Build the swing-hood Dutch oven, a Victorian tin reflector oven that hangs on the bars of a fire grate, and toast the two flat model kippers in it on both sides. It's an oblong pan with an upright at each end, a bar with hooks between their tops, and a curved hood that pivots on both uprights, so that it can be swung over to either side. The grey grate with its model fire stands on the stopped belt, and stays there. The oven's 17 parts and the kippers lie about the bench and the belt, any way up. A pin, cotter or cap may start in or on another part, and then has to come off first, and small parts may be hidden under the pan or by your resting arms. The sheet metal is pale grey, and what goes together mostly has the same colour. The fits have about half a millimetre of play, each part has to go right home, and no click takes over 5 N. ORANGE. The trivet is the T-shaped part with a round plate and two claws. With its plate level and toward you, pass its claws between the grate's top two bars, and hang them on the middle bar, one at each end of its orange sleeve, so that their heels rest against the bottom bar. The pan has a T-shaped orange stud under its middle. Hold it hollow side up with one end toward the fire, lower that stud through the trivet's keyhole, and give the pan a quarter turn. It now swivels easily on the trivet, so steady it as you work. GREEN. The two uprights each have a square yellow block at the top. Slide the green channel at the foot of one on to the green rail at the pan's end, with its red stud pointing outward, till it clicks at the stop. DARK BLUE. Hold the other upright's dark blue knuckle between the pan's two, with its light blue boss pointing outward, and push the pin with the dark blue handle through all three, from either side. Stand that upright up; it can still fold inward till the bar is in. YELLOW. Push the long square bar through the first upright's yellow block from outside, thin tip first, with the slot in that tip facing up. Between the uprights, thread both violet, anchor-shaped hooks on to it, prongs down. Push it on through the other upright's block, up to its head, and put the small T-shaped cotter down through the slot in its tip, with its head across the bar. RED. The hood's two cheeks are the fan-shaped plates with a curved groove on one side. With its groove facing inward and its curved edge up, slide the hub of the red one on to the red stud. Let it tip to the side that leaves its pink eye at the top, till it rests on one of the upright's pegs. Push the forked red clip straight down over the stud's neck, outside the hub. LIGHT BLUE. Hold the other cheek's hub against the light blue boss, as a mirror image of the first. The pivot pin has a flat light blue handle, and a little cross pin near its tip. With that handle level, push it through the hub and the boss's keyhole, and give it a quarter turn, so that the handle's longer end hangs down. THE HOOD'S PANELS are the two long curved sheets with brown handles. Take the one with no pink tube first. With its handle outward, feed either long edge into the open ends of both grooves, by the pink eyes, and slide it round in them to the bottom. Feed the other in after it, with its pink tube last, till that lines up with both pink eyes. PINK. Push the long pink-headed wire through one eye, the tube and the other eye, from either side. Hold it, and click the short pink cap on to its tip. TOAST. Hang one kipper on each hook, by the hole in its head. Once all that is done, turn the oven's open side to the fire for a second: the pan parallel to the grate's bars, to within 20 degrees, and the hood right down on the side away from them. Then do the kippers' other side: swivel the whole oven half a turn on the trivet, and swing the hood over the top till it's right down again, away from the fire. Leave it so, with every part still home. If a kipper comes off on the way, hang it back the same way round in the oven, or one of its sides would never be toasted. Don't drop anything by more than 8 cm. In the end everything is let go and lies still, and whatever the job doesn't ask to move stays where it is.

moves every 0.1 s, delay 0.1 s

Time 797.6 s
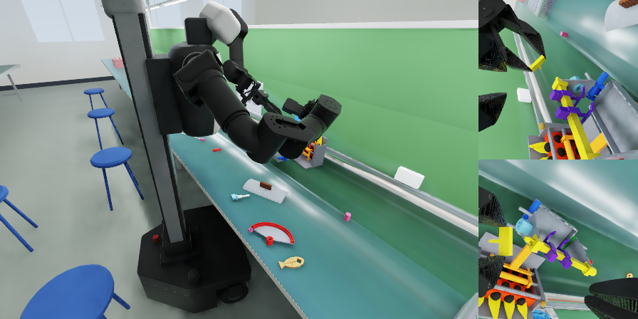C529 R567606487493574567552445565035e515557381 L553588508569555452546518587025e487490593

R501500503501502505490e501506505
R503499511505508518490e501519515
R502499519510514534490e499535528
R494497522515516546490e493544536
R486492522519513551490e487545539
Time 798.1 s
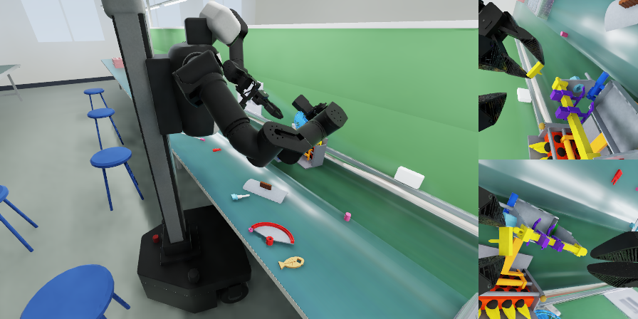C529 R566605492479562576577463552035e515565388 L553588508569555452546518587025e487490593

R484489516519508546490e486538535
R490491509514504530490e489524524
R497496503507502512490e495510510
R500499500502501503490
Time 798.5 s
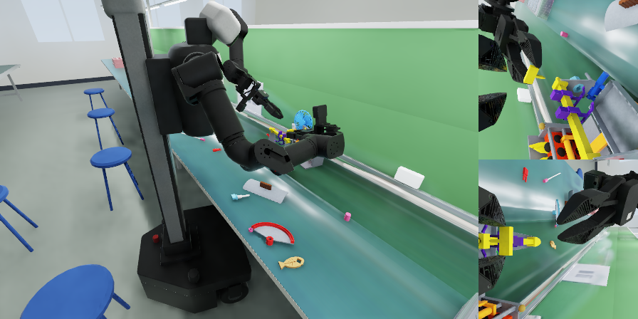C529 R561601498462527589592499539035e510578399 L553588508569555452546518587025e487490593

hold
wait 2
R501506500e501501502
R501516501499500499490e500503505
R500519502e500504506
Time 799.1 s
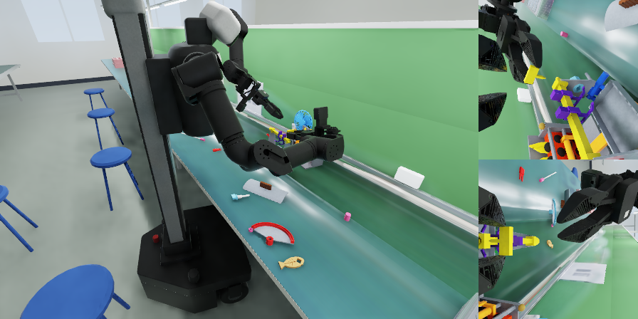C529 R561603498463526589592500539035e510578400 L553588508569555452546518587025e487490593

R499510502e500502504
R499503500
hold
hold
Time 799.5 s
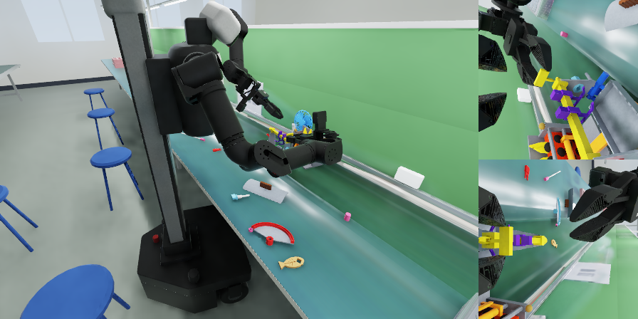C529 R561606498463526589592500539035e510579401 L553588508569555452546518587025e487490593

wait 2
R499500501500499500490
R499502501
R500504501
R500505500
R500505500
